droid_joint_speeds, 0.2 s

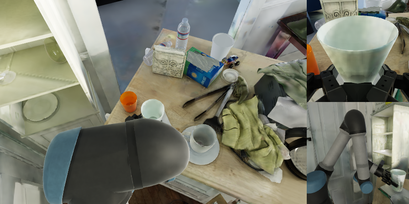R joints -200 -56 139 -232 -126 20, 472 -180 74, 45 -78 -43, -86 -50 0, 73. Camera 144 4 822, 45 -26 -85, -50 -87 0

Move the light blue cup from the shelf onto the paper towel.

[0.00, 0.17, -0.02, -0.15, 0.00, 0.00, 0.61]
